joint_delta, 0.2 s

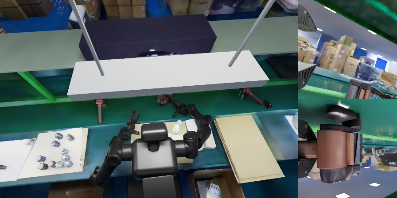R joints -46 -47 74 -51 36 -31 -36, 614 -213 73, 75 66 -3, 4 1 100, 30. L joints 32 32 -8 -134 -54 -1 8, 402 112 195, 90 -41 16, 2 -33 -94, 67. Camera -192 35 1347, 53 -4 -85, -9 -100 -1

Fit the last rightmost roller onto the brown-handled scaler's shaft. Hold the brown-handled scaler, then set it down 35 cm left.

R500505504510504498499470 L500500500500500500500501
